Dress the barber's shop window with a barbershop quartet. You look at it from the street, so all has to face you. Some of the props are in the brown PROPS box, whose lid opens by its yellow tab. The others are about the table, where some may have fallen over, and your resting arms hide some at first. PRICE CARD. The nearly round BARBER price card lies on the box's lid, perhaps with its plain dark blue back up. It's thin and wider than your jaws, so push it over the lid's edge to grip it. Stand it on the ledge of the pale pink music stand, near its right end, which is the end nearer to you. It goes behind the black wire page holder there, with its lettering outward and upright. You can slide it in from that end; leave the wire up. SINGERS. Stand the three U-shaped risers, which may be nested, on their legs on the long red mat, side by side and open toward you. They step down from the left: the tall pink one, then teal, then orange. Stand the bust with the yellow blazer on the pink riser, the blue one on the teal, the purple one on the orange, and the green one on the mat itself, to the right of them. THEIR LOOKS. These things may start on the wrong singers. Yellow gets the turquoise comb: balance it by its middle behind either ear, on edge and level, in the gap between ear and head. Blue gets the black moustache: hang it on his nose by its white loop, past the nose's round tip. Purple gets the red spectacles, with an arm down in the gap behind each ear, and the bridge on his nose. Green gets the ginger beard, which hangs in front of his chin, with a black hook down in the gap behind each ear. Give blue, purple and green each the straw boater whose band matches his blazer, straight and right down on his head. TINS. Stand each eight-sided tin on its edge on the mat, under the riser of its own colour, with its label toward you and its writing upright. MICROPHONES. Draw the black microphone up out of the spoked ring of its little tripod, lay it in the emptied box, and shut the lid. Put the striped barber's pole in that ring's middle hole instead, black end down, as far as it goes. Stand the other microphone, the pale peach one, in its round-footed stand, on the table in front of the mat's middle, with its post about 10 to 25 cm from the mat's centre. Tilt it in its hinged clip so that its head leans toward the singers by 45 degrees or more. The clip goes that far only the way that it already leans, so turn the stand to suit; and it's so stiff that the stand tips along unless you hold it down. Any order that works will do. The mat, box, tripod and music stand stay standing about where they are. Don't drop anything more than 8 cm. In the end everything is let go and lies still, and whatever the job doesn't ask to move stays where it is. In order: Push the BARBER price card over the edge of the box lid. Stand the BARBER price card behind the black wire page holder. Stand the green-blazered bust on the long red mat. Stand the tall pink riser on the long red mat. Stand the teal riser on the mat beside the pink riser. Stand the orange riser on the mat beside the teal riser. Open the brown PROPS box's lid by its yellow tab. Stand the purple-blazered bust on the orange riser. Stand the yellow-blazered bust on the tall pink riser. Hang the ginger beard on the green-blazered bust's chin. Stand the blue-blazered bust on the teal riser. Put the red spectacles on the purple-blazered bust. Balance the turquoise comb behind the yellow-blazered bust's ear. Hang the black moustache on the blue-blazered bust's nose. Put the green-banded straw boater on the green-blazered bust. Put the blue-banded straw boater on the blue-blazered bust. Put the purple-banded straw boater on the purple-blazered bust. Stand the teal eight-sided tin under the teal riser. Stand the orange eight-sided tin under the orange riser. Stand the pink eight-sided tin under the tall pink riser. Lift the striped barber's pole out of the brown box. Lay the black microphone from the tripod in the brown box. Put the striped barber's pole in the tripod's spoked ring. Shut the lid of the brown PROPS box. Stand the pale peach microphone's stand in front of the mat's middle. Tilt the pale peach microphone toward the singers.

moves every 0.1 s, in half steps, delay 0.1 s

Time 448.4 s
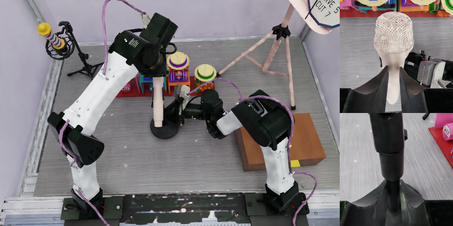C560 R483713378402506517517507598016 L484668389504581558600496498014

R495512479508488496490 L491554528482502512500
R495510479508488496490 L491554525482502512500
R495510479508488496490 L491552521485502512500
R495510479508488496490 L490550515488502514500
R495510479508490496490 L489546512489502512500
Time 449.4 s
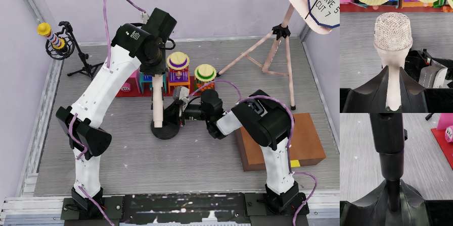C560 R483714377401506514514502599016 L483670390504585552600497499014

R495506489 L497540519496502509500
R495506489 L499504497506502506500
R495506489 L503468473515502503500
R495506489 L495442453528504505500
R497506491 L486418442542502506500
R500506500494502498490 L462412441550506500500
R506506509492508497490 L441412455557508495500
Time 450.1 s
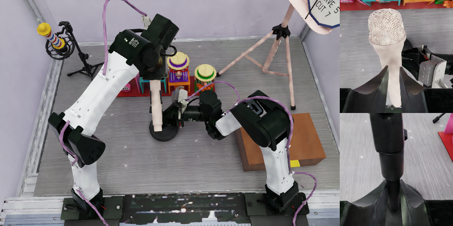C560 R481714374400506508508500600016 L482664382503580560600500495014

R507508514491510499490 L447440482545504494500
R507508514491510499490 L448450492545508494500
R506506513491510499490 L449462497547514495500
R506506513492510497490 L456488497536512500500
R506506513494510498490 L448470487541516496500
